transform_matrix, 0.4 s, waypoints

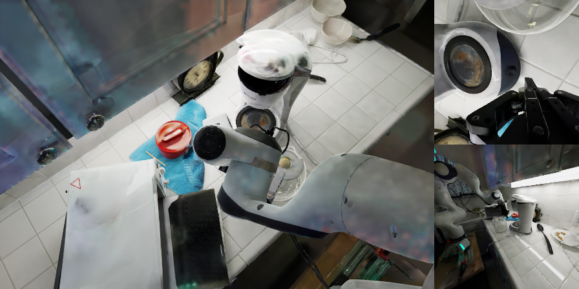R 527 -64 99, 13 -40 -91, -29 86 -42, 0. Camera 276 236 907, 34 -31 -89, -68 -73 -1
matrix: -0.947 -0.294 0.132 0.527 -0.322 0.859 -0.398 -0.064 0.004 -0.419 -0.908 0.099; gripper: 0.000

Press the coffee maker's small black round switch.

matrix: -0.946 -0.297 0.133 0.529 -0.326 0.862 -0.388 -0.062 0.001 -0.410 -0.912 0.097
